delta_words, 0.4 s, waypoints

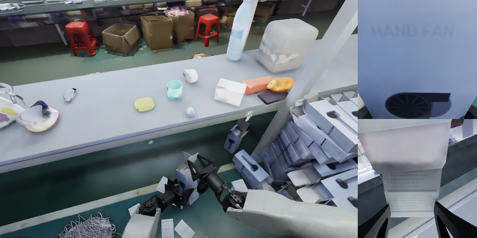R 62 655 347, -61 1 79, -76 -29 -58, 52. L 34 840 305, 74 34 58, 67 -37 -64, 67. Base. Head 0 49. Camera 990, 0 75 66, 100 0 0

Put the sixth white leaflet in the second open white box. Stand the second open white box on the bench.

R down 6 near 3 tipaway 0 close 2 L right 0 tipaway 0 close 3 B500500500
